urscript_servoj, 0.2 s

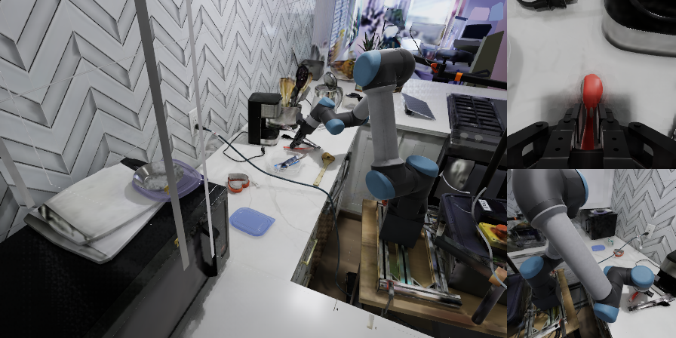R joints -225 -61 117 -160 -62 -61, 585 -234 29, 49 17 -85, 33 -94 0, 15. Camera 159 1153 875, 35 -74 -57, -90 -43 0
servoj([-3.9312, -1.0656, 2.0376, -2.7988, -1.0818, -1.0600])
rq_move(211)

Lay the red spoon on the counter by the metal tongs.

rq_move(163)
